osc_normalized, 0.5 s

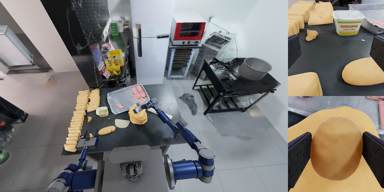R 614 -18 117, 48 32 -82, 56 -83 1, 58. L 393 408 127, 94 3 -34, 3 -100 1, 86. Camera -65 -45 1167, 62 -4 -78, -8 -100 -1

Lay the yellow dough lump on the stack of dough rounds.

[0.008, 0.003, 0.004, -0.004, 0.002, 0.002, -1.00, 0.000, 0.000, 0.000, 0.000, 0.000, 0.000, -1.00]
